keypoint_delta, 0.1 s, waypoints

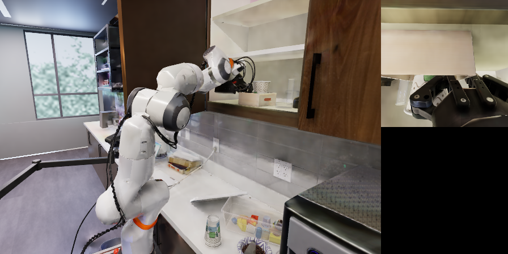R 312 75 1189, 67 61 42, -54 1 84, 22. Camera 786, 0 21 98, 100 0 0

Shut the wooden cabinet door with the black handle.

R481473487495502504499502496
